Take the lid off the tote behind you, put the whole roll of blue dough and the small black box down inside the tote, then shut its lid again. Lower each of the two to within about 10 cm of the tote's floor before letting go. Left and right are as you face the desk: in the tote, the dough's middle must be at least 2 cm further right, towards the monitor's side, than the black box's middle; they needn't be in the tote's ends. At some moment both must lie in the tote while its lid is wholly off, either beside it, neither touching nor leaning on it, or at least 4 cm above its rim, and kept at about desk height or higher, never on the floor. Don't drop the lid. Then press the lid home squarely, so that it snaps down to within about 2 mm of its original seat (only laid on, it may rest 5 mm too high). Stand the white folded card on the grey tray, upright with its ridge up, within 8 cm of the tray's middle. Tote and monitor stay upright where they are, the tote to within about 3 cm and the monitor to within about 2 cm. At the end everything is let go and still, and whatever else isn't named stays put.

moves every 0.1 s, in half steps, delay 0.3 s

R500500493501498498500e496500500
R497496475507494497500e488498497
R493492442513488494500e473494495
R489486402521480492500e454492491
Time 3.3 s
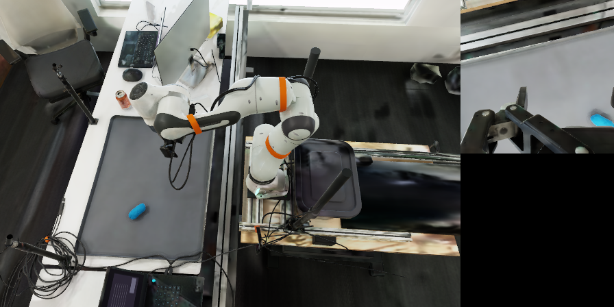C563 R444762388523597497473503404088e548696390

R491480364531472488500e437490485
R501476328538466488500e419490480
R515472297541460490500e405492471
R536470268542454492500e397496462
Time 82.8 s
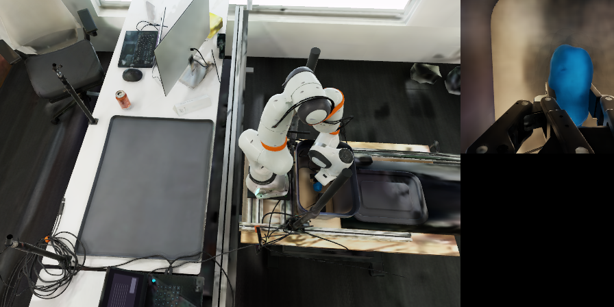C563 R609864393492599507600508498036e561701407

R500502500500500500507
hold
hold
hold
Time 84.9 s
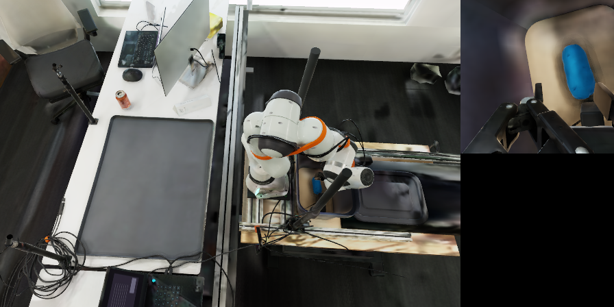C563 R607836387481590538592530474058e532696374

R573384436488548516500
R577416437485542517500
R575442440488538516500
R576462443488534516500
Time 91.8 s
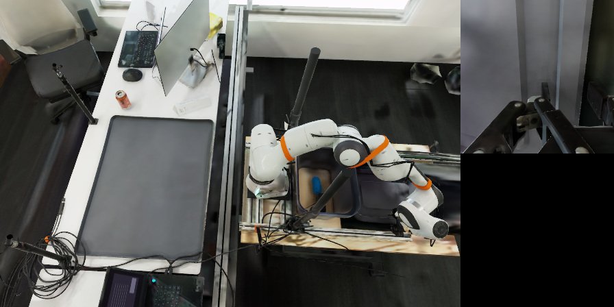C563 R693865344499593536493535407046e608749385

R513500494497500493500
R508498498
R503498499
hold
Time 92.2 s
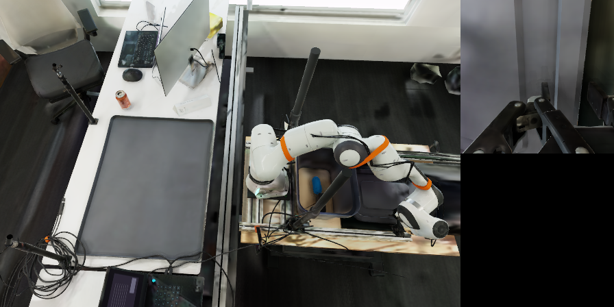C563 R694865343501594535493535406046e608749385

R497496501
R496496502
R496496502
R496496502
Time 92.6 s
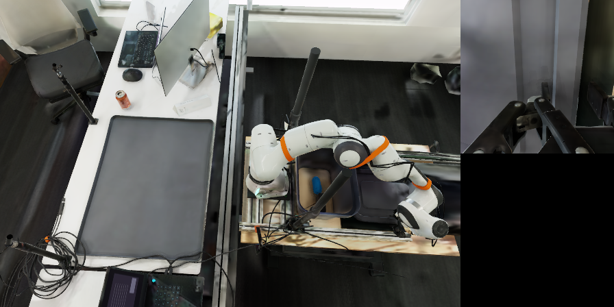C563 R695866343502594534494534406046e608750385

R496496502
R496496502
R496496502
R495498501
R495500501
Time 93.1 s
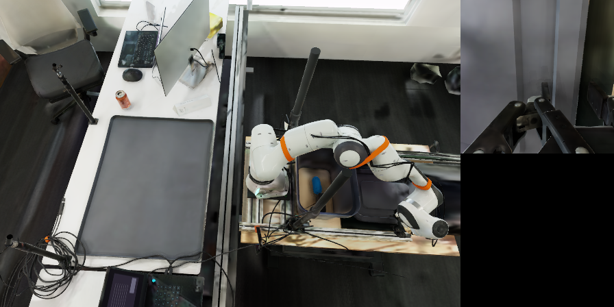C563 R696865343503594534494534406046e608749385

R495500501
hold
hold
hold
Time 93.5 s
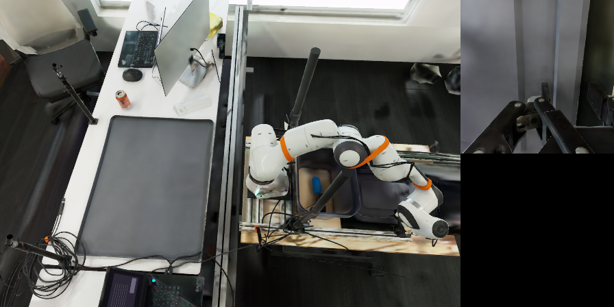C563 R695865343503594534494534406046e608749385

hold
hold
R500502500499500502460
R500502500499500502460
R500502500499500502460
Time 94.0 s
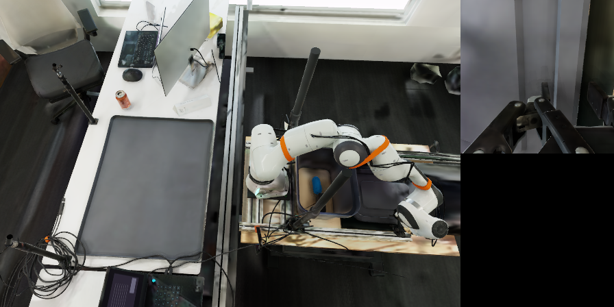C563 R695865343503594534494535406046e608749385

R500500500499500502466
R499502497499500502472
R499502497499500502472
R499502497499500502472
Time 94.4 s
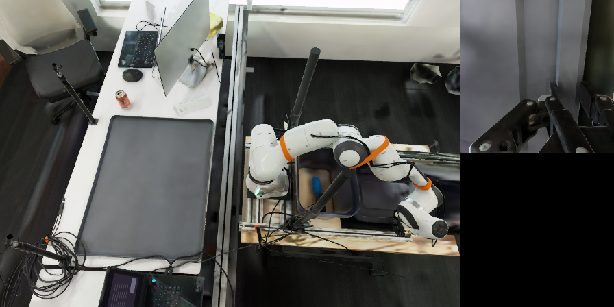C563 R695865343503594534494535406028e608749385

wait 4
R503486499
R505470499
R512438500
R516410500
R519390504
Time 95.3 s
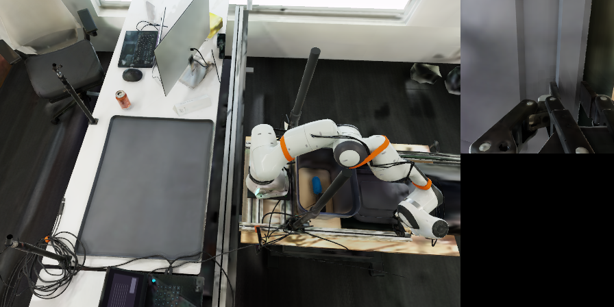C563 R695865343502594534494534406028e608748385

R518380509505502499490
R510406511507502500490
R504438512507502500490
R498468511506500501490
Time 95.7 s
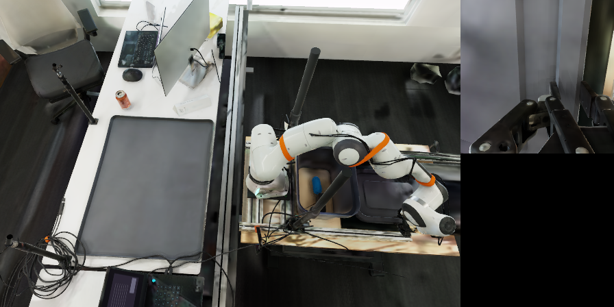C563 R697856341502595531494531405028e607745385

R497484510506500501490
R497488510506500501490
R498488511506500501490
R499488509
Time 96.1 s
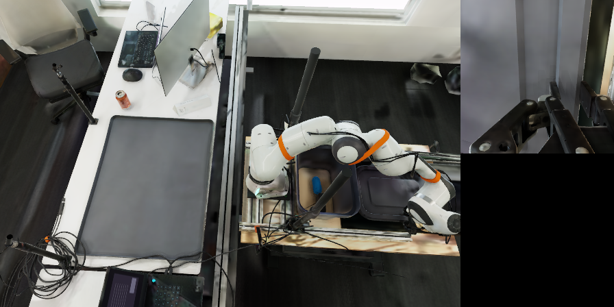C563 R698848341503595532494532405028e605742385

R503488507
R507488504
R507492504
R505496503
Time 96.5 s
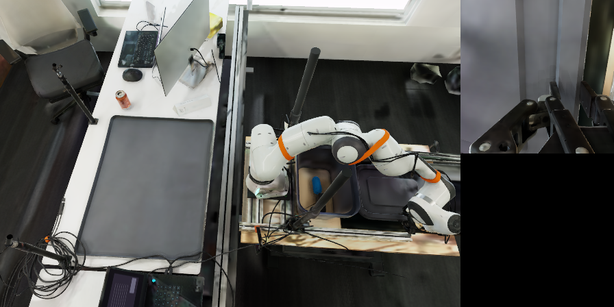C563 R697847342501594533494533406028e605742385

hold
hold
hold
hold
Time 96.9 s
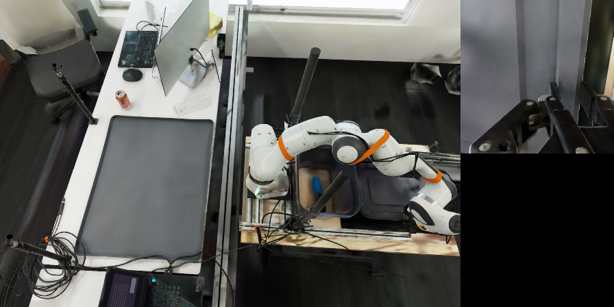C563 R698846343502594534494534406028e605742385

R510476506503498499490
R522452513505494499490
R539414524508488495490
R550386530511484493490
R550368537511478493490
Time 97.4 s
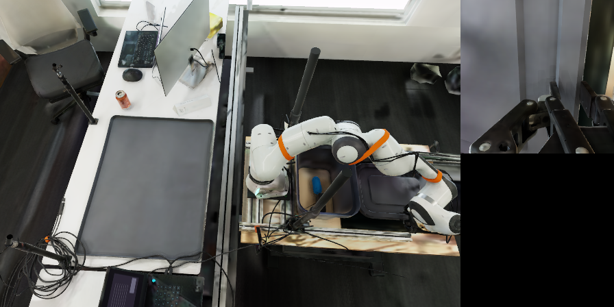C563 R699845343502594535495535406028e605741385

R546362539511474493490
R533366546509466493490
R523372551506460494490
R505388554504454493490
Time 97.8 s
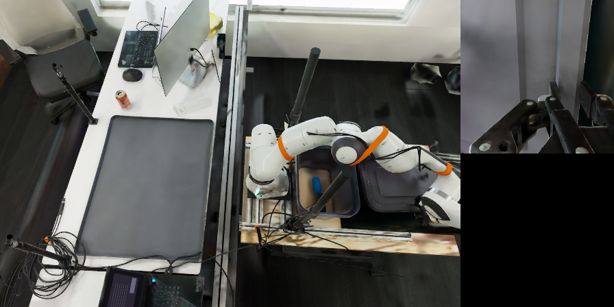C563 R705829350502592540504540408028e604740383

R489402557502448492490
R470422554500446493490
R456436553497444493490
R441452551496444495490
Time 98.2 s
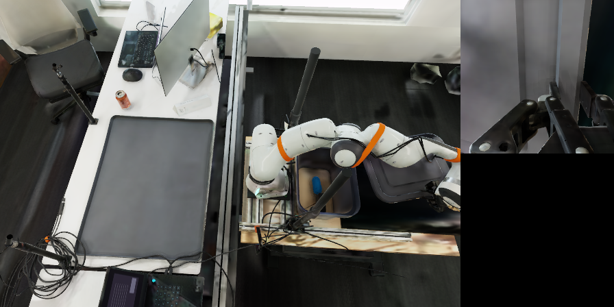C563 R708808360497590544522544413028e603739381

R431462552496444495490
R444480539499460497490
R433486534499460497490e463440550
R420490532499458497490e455434552
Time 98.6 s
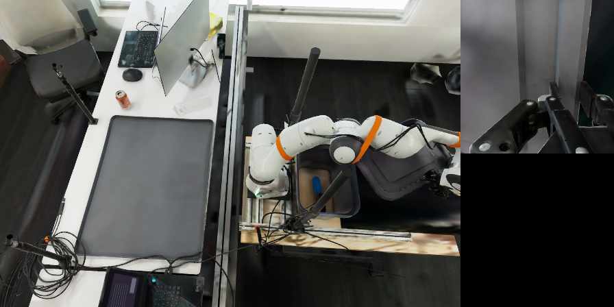C563 R703797368487590541546542422028e601735383

R429496521498466499490
R418494523498464499490
R409494523498460499490
R422498514499466497490
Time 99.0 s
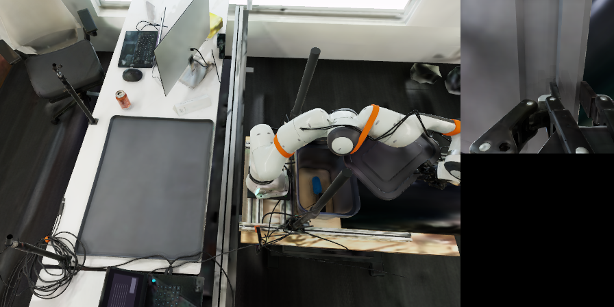C563 R695794375481591537561540432028e598728390

R417500513498464496490
R412504510497460493490
R421508507495464492490
R414508507495462492490
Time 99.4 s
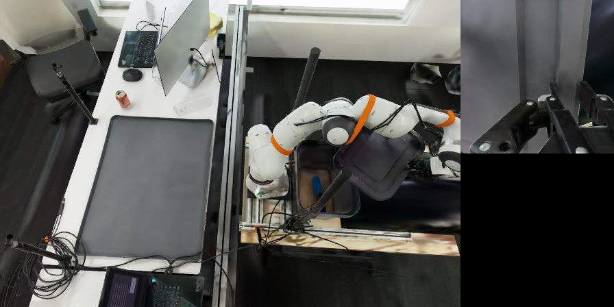C563 R685791379474591532572541444028e592721395

R406510505494460494490
R411512500494464494490
R406514502494462494490
R402514500493460491490
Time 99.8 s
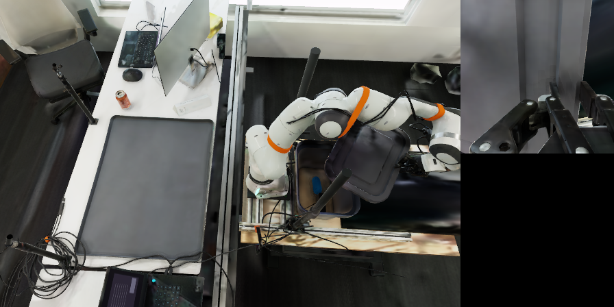C563 R674790380469592525581539456028e583713398

R407514500493460491490
R403518503493460491490
R400524503493458491490
R406526502493458491490
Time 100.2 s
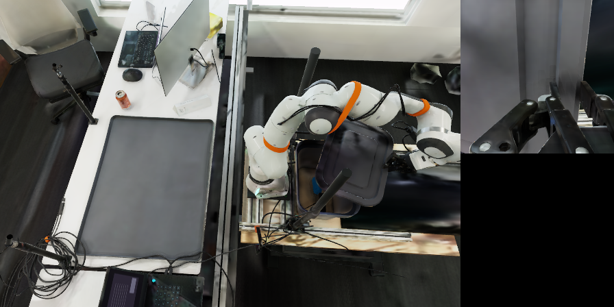C563 R661790380466592517587538468028e572705398

R422546505495464492490
R443558506496472491490
R460566504496476491490
R473564502495480492490
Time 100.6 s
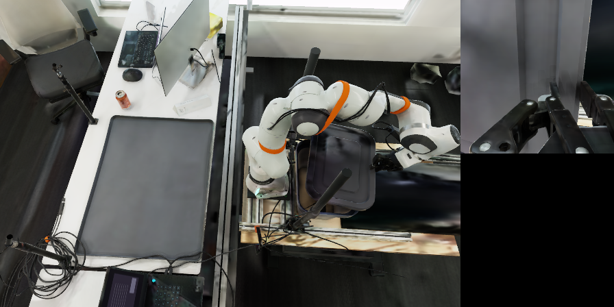C563 R647792380464593508591537482028e559699395

R481554500494482494490
R493538500495484492490
R500530500495486492490
R504526498497486493490
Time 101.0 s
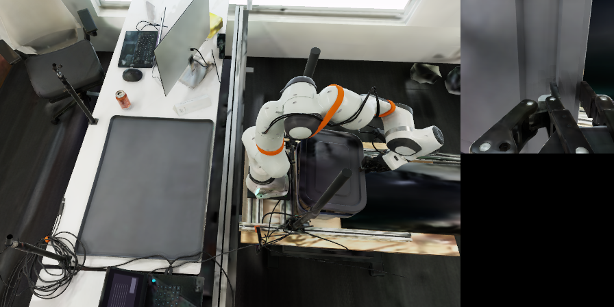C563 R640800381464593506592537488028e553697391

R507526497497488493490
R507528497497488493490
R508528495497488493490
R508530495496488495490
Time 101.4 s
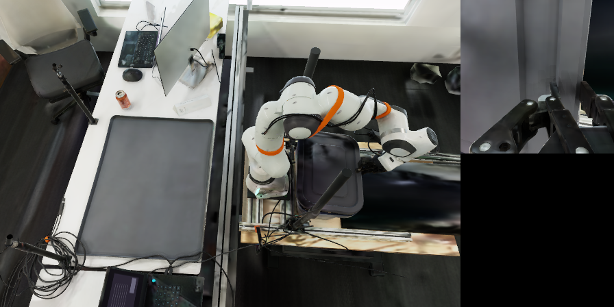C563 R639804381464593505593536489028e552697391

R509528496496490495490
R512522496496490495490
R512518496496490495490
R514516497496490495490
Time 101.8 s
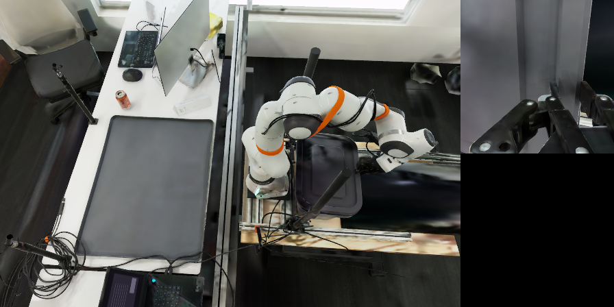C563 R638806381464593505593536490028e552697391

R514516497496490495490
R514514497496490495490
R510512495495492497490
R508510495495494497490
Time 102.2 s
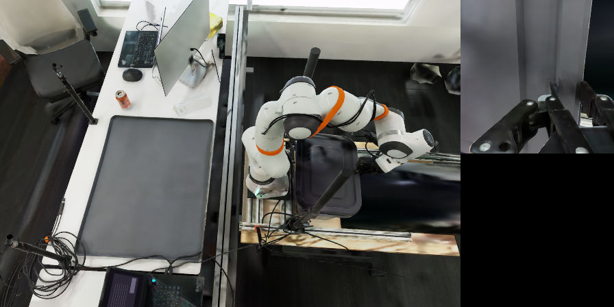C563 R638807381465593505593536490028e552697391

R506506494
R502502497
hold
hold
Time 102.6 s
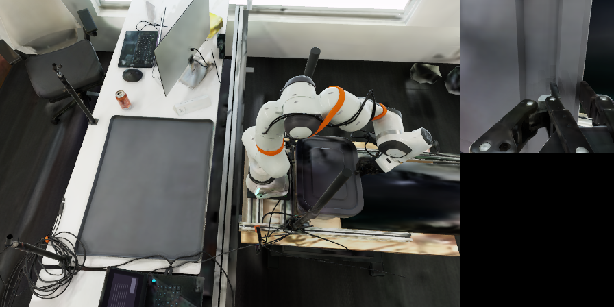C563 R639809381466594502594534493028e552697392

hold
R501506498
R501512498
R501518498
R498518499
R500520500
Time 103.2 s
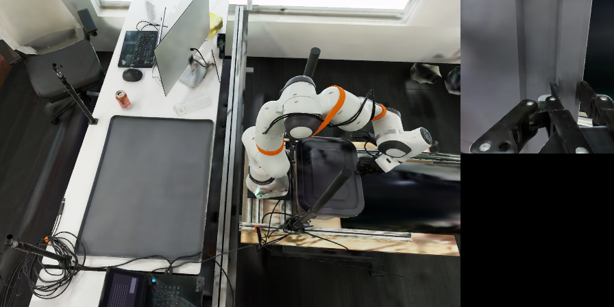C563 R640809381467594501594533493028e553697392

R499520502
R501522503
R501516503
R502514501
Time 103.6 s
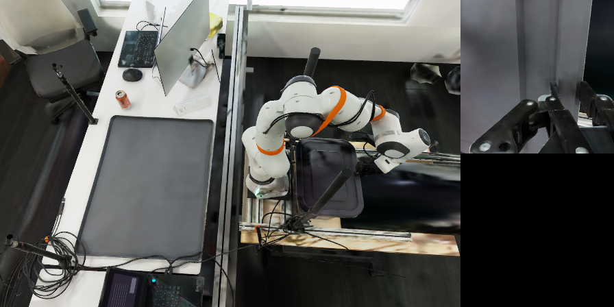C563 R639811381467594500594533493028e553697392

R503510499
R503508499
R503506499
R503506499
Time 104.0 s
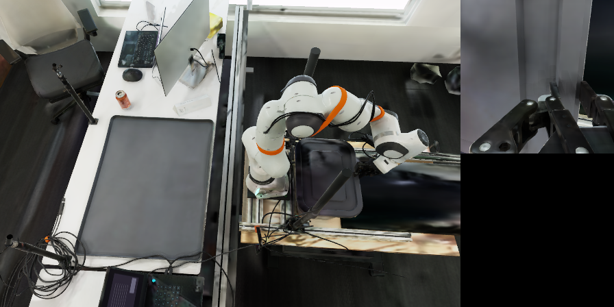C563 R639813381467594500594533494028e554697393

R503506499
R503506499
R503504499
R503504499
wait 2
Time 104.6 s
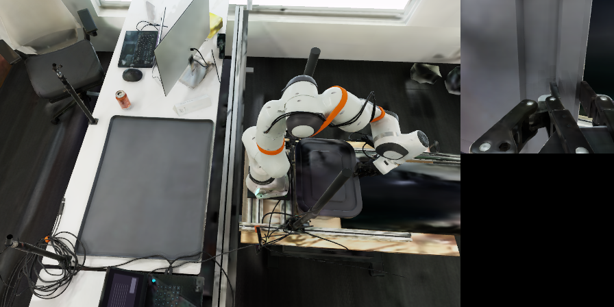C563 R639813381466594501594534493028e554697393

hold
R504500500500500500518
R504500500500500500518
R504500500500500500518
R499498502500500500512
R498496503
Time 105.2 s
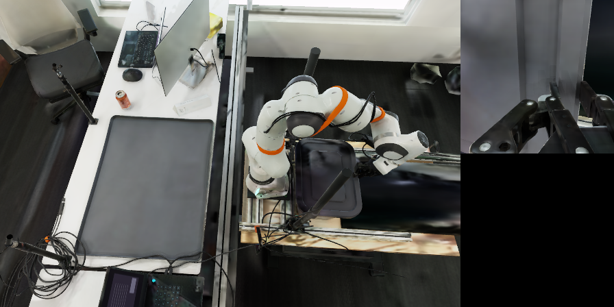C563 R639814381467594501594533493031e555697393

R498494503
R498494503
R498494503
R498494503
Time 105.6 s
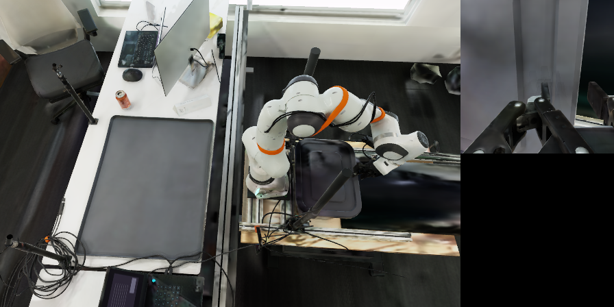C563 R640815380467594501594533493046e555698393

R498494503
R496494502
R496496502
R493474503
R493452503501502498500
R466434506497512486500
R439424505494520475500
R407442507493526468500
R384462515497526463500
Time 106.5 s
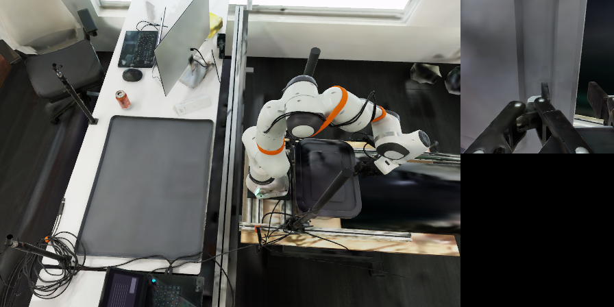C563 R641812381468595501594532493046e552697391

R397486516497522466500
R399508517500520465500
R401526518497520466500e319552417
R405534515497520466500e327564427
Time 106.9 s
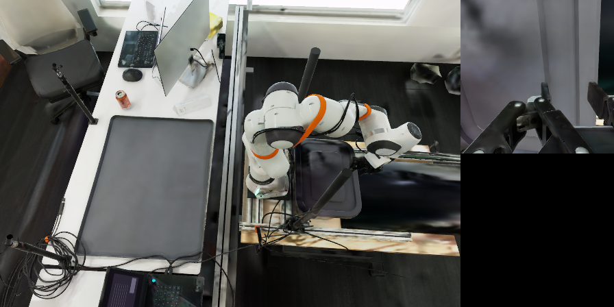C563 R631802380479598500596521481046e533696380

R423552517499514471500
R444560515500510477500
R462562512500508484500
R479550508500506488500e471520478
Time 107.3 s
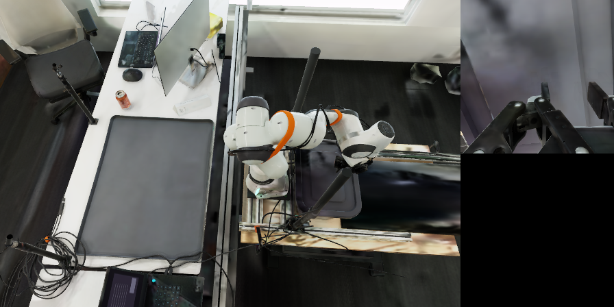C563 R618804381491600500595509472046e512700370

R490546505498504492500e491510480
R498542503497502493500
R500540507499500495500
R502538508
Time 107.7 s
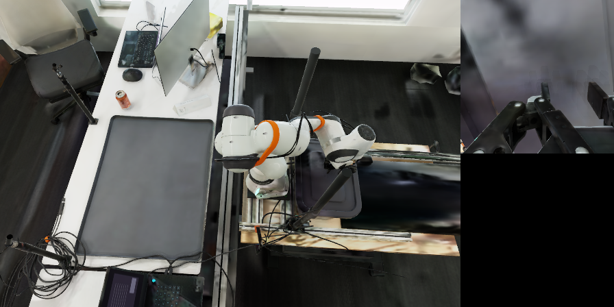C563 R612811382497600501595503468046e502705366

R503532507
R500536507
R499542506
R498548508
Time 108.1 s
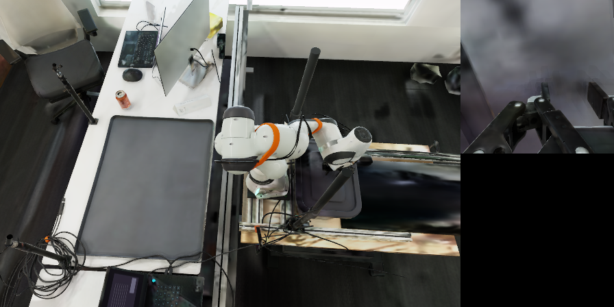C563 R612814382499600501595501468046e501705365

R496552507
R493552508
R490552508e525492494
R489552507e526492495
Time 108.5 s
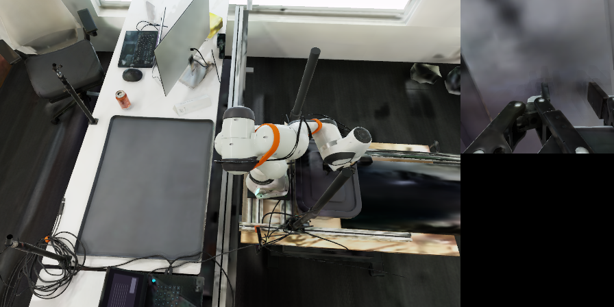C563 R613814382501600501595500468046e501705365

R489550507
R488550509
R488550509
R488550509
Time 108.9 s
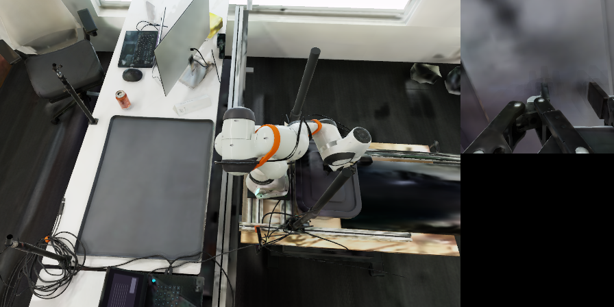C563 R613814382501600501595499468047e502705364

R488550509
R492524498497506505486
R497498489495508509486
R510464460492520516488
R522432432490530524500
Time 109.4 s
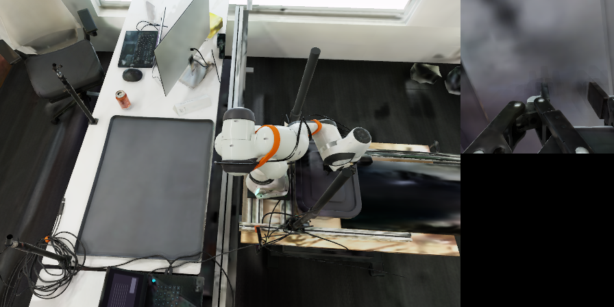C563 R613814382501600501595499468045e502705364

R541408408488540528500
R553400396487546530500
R556404391485548533500
R556406391484550535500
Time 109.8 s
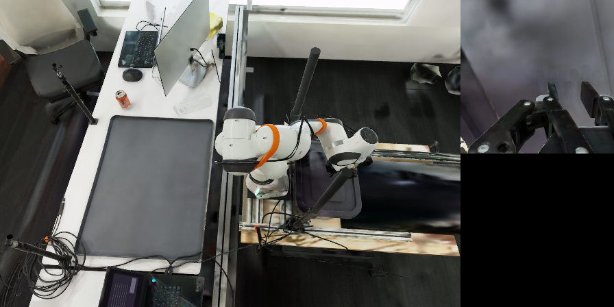C563 R613807376495600500591504459032e503704365

R556404391483552532500
R556400394483552532500
R555390400487552530500
R552380405489552526500
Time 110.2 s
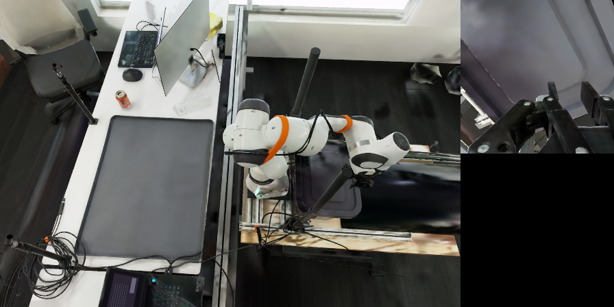C563 R619791360483599499579513439032e514700369

R543368423498550520500
R537358438503548514500
R522352471515542502500
R510350495523534493500
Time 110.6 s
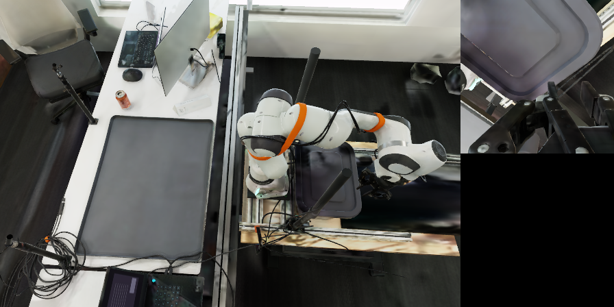C563 R625774347472596502560519422032e529696376

R498368520528524484500
R488388532530518481500
R487430525522512487500
R487464513513510494500
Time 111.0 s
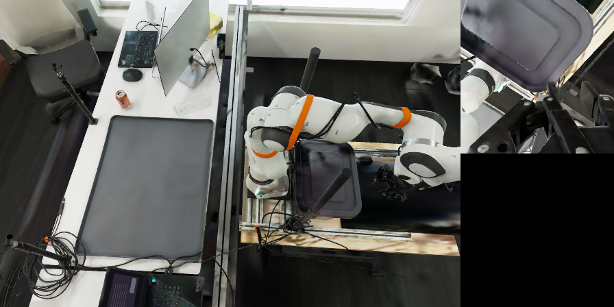C563 R628753344475595517545527415032e537695379

R491490504504508500500
R496502500501506503500
R498506499500506504500
R498506499500506504500
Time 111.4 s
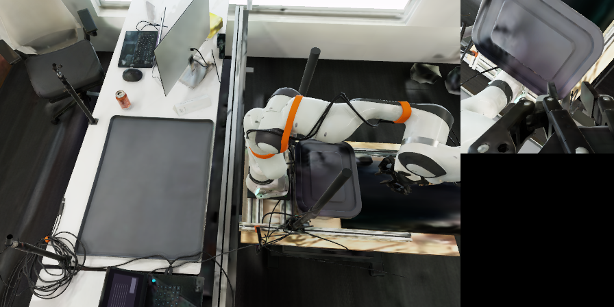C563 R626741347484595528544532416032e534696377

R498506499500504504500
R498506499
R499506497
R501504498
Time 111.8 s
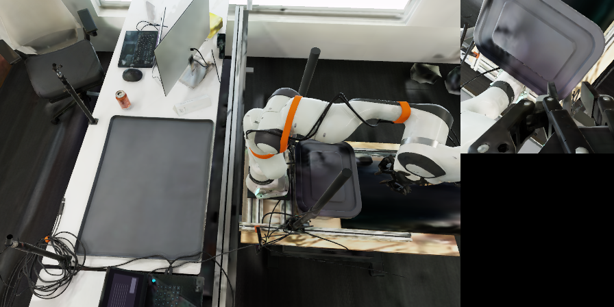C563 R626740348484595529543533416032e534696377

hold
hold
hold
hold
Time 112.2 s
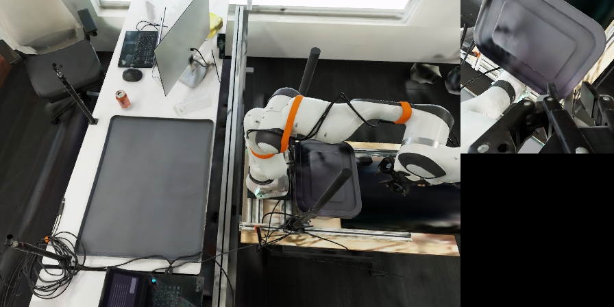C563 R626741348483594529541533415032e534696377

hold
R473488456500510496500e480502490
R392466349503534488500e434508470
R264446228506564478500e367520450
R281450266506554478500e372520453
R341462361508532479500e392518466
